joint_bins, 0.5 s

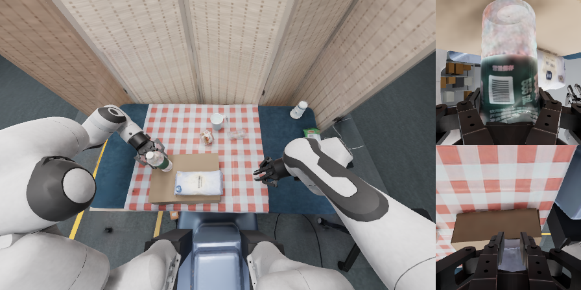R joints 6 -17 -16 -154 35 120 13, 351 -194 210, -9 60 -80, -100 -4 9, 20. L joints 24 30 -5 -105 -27 71 -65, 413 261 205, -62 -69 -36, 73 -68 4, 58. Camera 207 -21 873, 40 1 -91, 1 -100 -1

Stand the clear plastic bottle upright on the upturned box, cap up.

128 128 128 128 128 128 128 59 128 128 129 127 128 128 129 254
